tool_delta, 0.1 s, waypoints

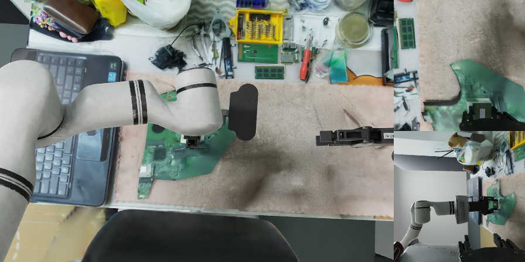R 237 650 83, -98 21 0, 21 98 0, 53. L 9 834 123, -1 100 0, -11 0 -99, 37. Camera 856, 2 99 15, 100 -2 0

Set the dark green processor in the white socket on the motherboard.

R500500500500500500501 L500500501500501500494
